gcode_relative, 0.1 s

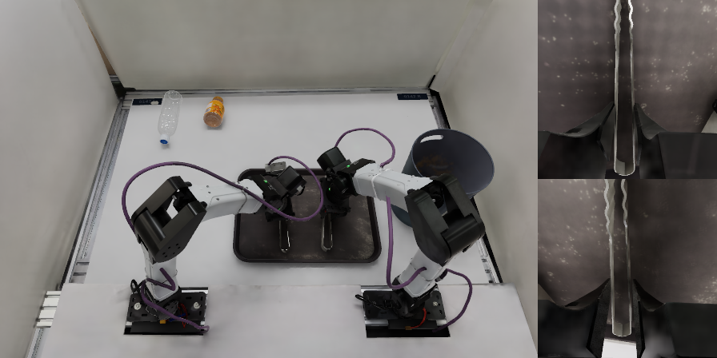R 253 -129 26, 21 14 -97, -6 -99 -15, 21. L 252 -1 27, 42 -14 -90, 4 -98 18, 21. Camera -179 21 945, 52 2 -86, 0 -100 -2

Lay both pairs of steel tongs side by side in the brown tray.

T1 G91 G1 X-1.0 Y0.4 Z-0.2 A0.0 B0.0 C0.4 S60.2
T2 G91 G1 X0.1 Y0.0 Z1.0 A-0.4 B0.2 C0.0 S59.7
